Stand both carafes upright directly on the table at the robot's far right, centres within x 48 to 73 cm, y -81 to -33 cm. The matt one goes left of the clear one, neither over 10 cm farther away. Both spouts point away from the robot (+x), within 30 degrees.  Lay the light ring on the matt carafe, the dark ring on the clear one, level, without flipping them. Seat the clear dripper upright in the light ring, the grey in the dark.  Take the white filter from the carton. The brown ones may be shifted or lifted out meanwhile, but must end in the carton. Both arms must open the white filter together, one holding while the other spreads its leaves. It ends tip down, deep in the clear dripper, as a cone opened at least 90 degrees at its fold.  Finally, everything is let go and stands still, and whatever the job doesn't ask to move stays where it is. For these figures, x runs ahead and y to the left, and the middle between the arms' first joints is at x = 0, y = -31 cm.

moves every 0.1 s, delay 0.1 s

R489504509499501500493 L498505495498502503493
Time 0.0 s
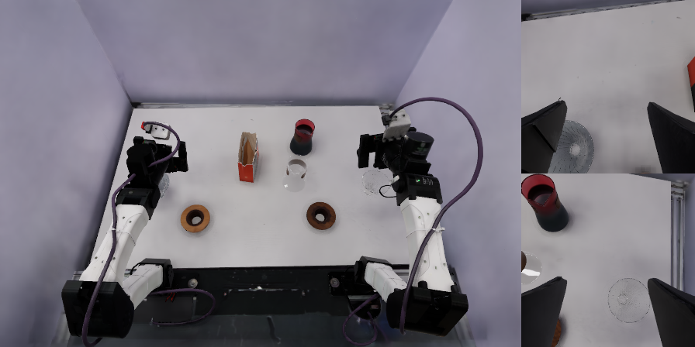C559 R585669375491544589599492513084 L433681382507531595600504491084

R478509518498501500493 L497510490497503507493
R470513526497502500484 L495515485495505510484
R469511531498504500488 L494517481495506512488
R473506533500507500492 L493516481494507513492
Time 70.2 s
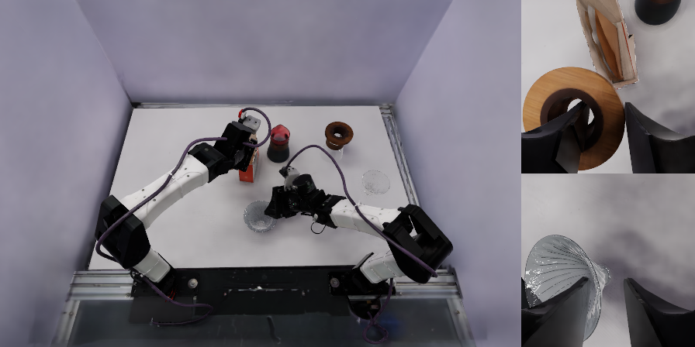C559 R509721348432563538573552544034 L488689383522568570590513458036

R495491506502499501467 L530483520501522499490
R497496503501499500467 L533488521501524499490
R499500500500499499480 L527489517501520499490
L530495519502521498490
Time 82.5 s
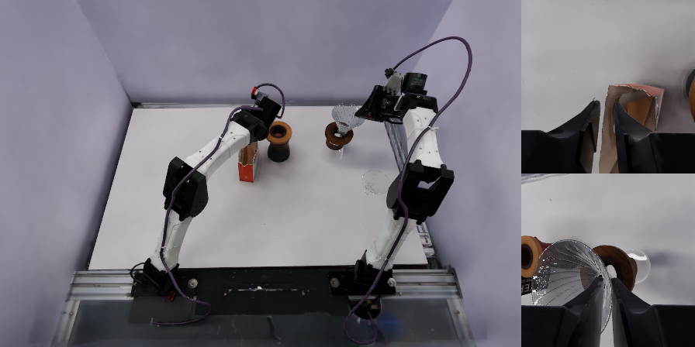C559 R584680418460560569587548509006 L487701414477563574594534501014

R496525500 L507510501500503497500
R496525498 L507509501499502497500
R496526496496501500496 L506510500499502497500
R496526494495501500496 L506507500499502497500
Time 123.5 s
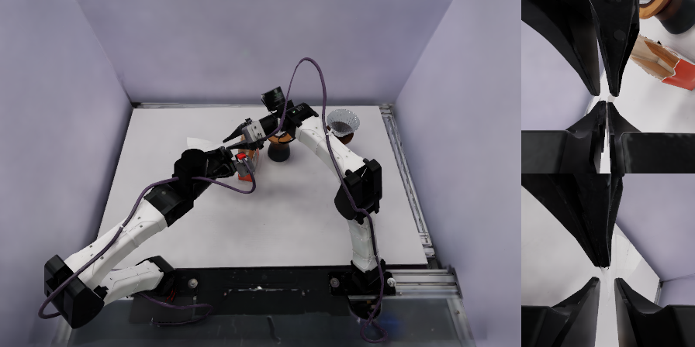C559 R475668375410524465458436565011 L477668372549529583538578450000

R496506501
R496506502
R497506502
R497506502
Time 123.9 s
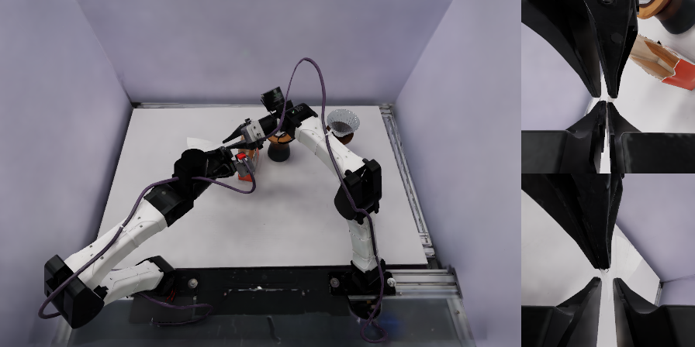C559 R475668374410524464458437565011 L477668372549529583538578450000

R498506503
R499504503500501499495
R500502502500501500495
R500500501500500500495
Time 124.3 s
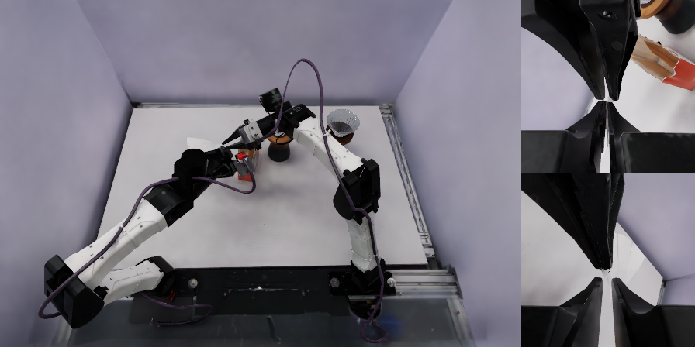C559 R474669375410525465457438566003 L477668372549529583538578450000

hold
hold
hold
hold
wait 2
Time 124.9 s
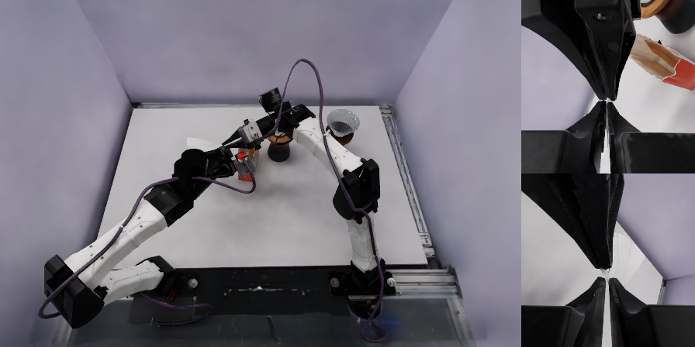C559 R474669375410525465457438566003 L477668373548529583538578451000

hold
hold
hold
hold
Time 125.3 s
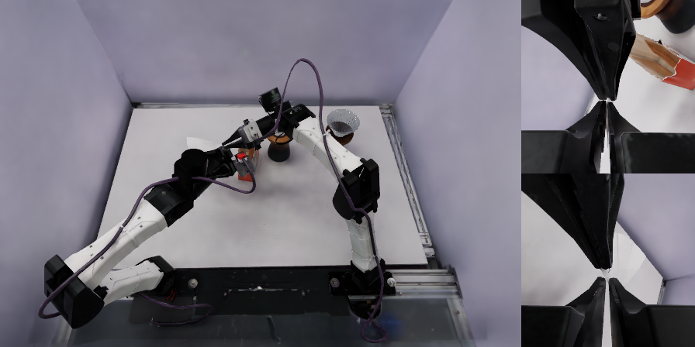C559 R474669375410525465457438566003 L477668373548529583538578451000

L500500500500500500514
L500500500500500500513
L501500500500500500510
hold
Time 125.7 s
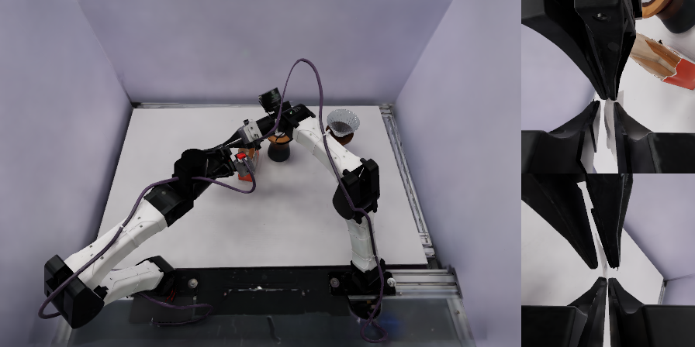C559 R474669375410525465457438566001 L477668373548529583538578451013

hold
hold
hold
hold
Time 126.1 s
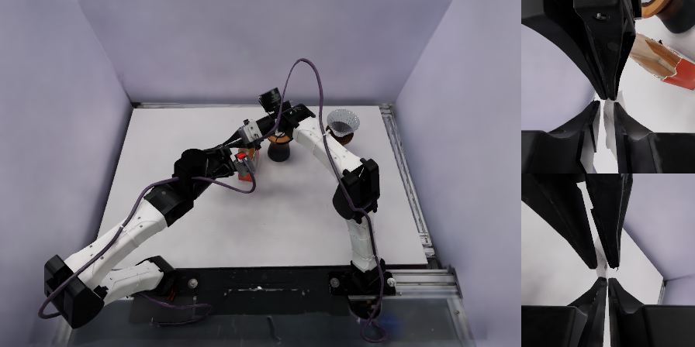C559 R474669375410525465457438566001 L477668373548529583538578451013

L497496493
L495492485
L489495479500498496500
L484497475500496491500
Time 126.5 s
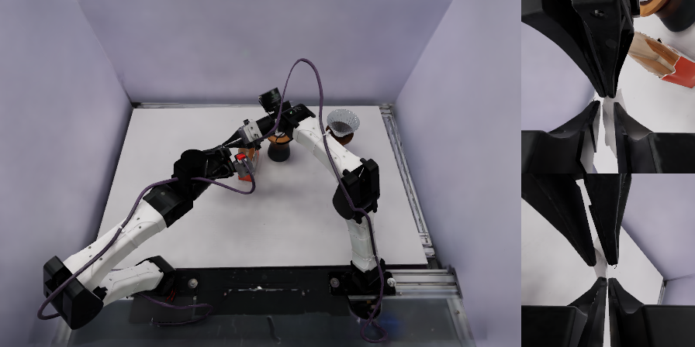C559 R474669375410525465457438566001 L476666370548528583538578451013

L480506477499494488500
L478519480496493487500
L479526486495492486500
L479526490496492485500
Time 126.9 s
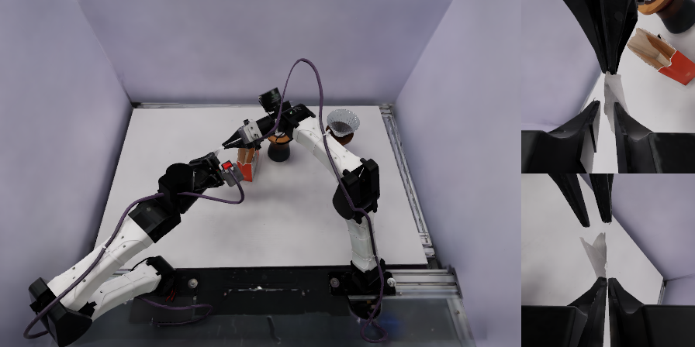C559 R474669375410525465457438566001 L470668363547523585549574453013

L480524495498492484495
L481521499499493485495
L485517501500494487500
L490512502500497489500
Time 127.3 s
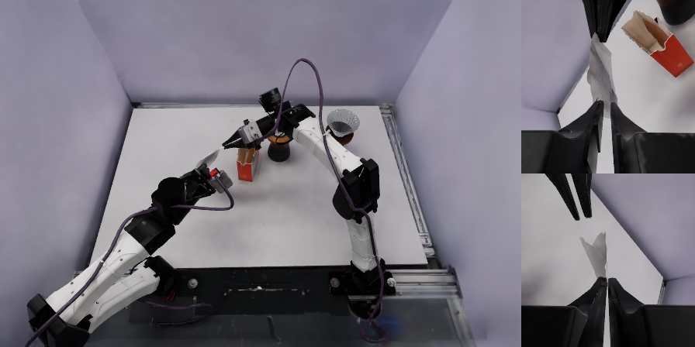C559 R474669375410525465457438566001 L463675362542520589561567456006

L495509501500499491495
L497508500500500492495
L498509500500500493500
L498510499500500493500
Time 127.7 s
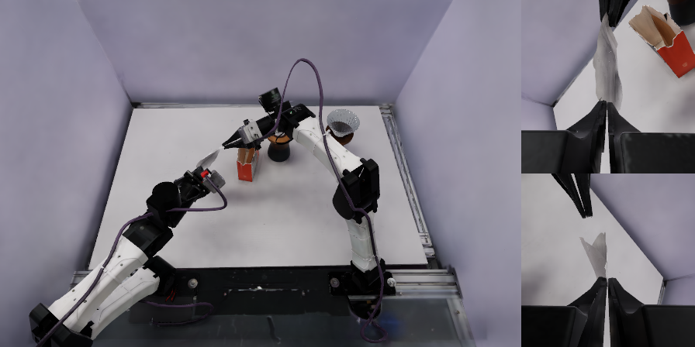C559 R474669375410525465457438566001 L460676362541516590566563459000

L497510500500500494500
L497510500500500494500
L498508500500501494500
L500506500500501495500
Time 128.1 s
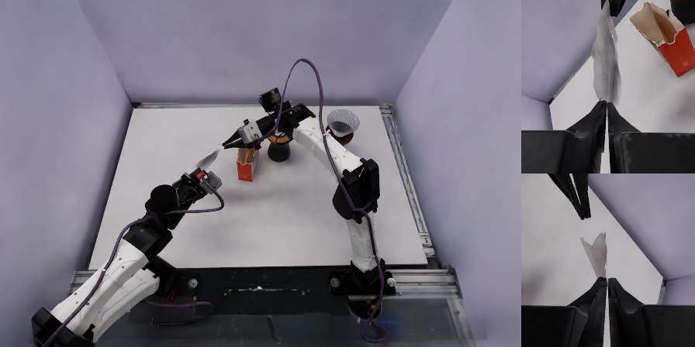C559 R474669375410525465457438566001 L458679362539515591569561460000

L502504499500502496500
L504503499500502497500
L503504499500502497500
L503504499
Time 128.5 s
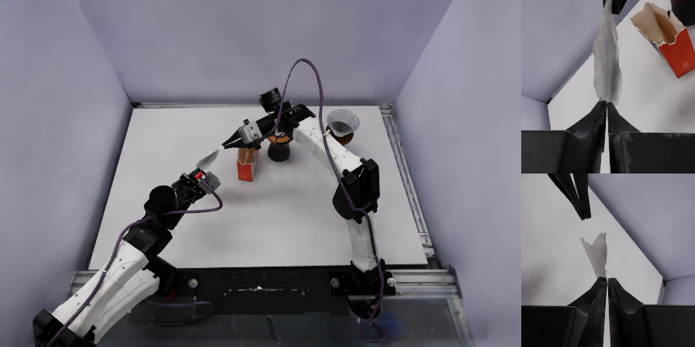C559 R474669375410525465457438566001 L458679362540514591570560460000

L502504499
hold
hold
hold
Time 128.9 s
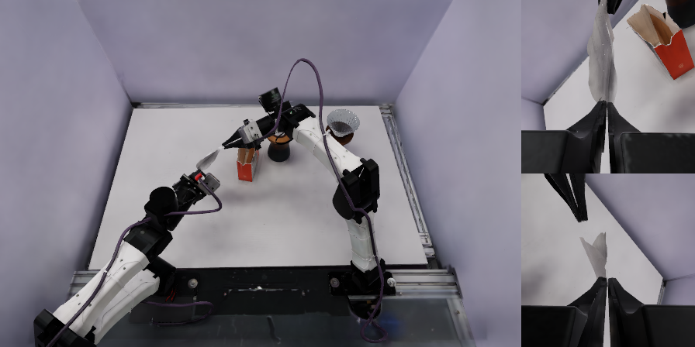C559 R474669375410525465457438566001 L459680362541513590570558459000

hold
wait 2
L500500505
L501500511
L504500516499499500500
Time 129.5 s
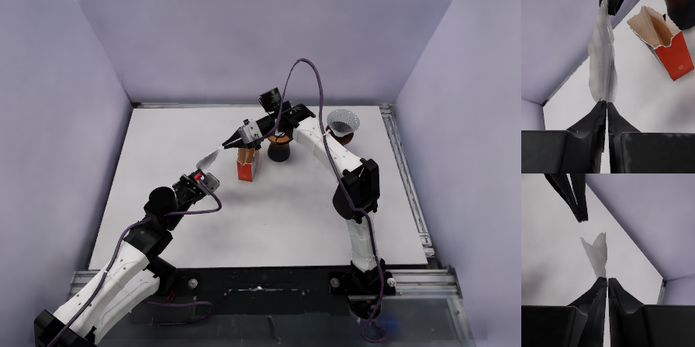C559 R474669375410525465457438566001 L459680362541513590571558459000

L508501518500498500500
L512497519501497498500
L513491519504496495500
L512488520505494494500
